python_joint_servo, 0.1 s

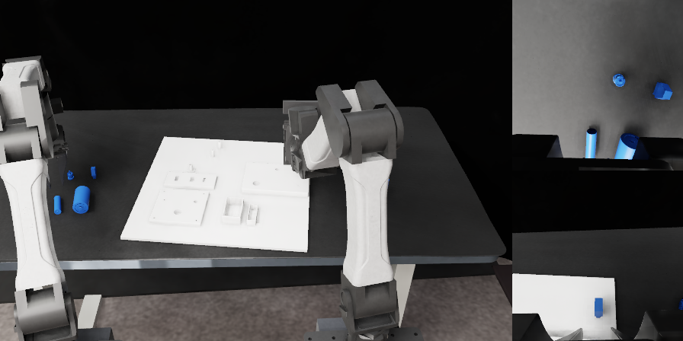R joints 10 109 51 36 13 5, 494 -196 55, 93 -6 -36, -7 -100 0, 31. L joints 13 135 122 -75 0 -3, 416 347 61, 5 1 -100, 28 -96 1, 24. Camera -542 -43 776, 81 -4 -59, -5 -100 0
right.servo_j([0.179, 1.909, 0.896, 0.635, 0.230, 0.093])
right.gripper.move(0.031)
left.servo_j([0.234, 2.354, 2.136, -1.303, 0.005, -0.049])
left.gripper.move(0.024)

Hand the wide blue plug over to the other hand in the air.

right.gripper.move(0.030)
left.servo_j([0.100, 2.178, 1.998, -1.280, -0.029, -0.347])
